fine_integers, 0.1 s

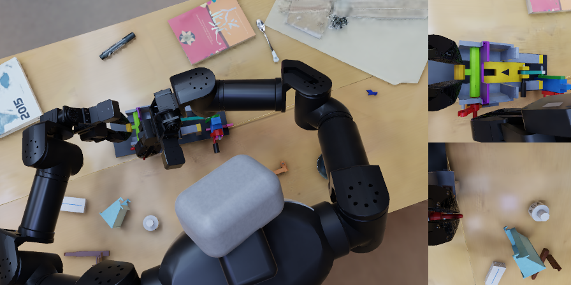R 330 147 104, -18 44 -88, 14 90 42, 7. L 420 167 103, -9 -50 -86, -99 16 1, 24. Camera 96 24 1403, 15 -6 -99, -35 -94 0
32976,14682,10361,-1398,-28547,-6590,731,41992,16744,10289,17438,-20532,4666,2383

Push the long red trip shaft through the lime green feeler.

32984,14657,10331,-1391,-28563,-6568,0,41992,16747,10291,17439,-20528,4645,4758
